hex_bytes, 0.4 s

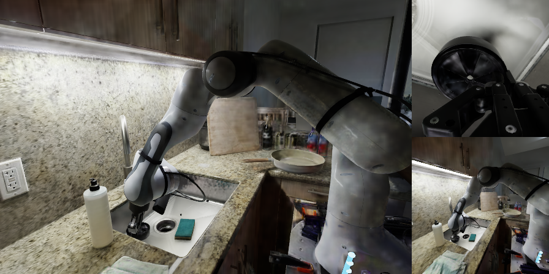R -278 549 682, -22 98 0, -2 -1 -100, 8. Camera 476, 0 25 97, 100 2 0

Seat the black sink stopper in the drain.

7FC7FD80C800800800FFA
